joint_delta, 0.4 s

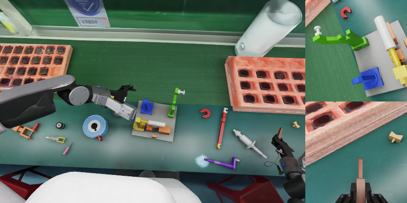R joints -52 29 45 -100 58 25 4, 249 -619 72, 71 -31 -64, -51 -85 -15, 15. L joints -94 61 110 -121 -19 19 -36, 380 73 195, 27 -51 -82, -81 34 -47, 67. Camera 142 -32 841, 33 1 -94, 4 -100 0

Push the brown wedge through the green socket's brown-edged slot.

R639692451594514543698485 L500500500500500500500501
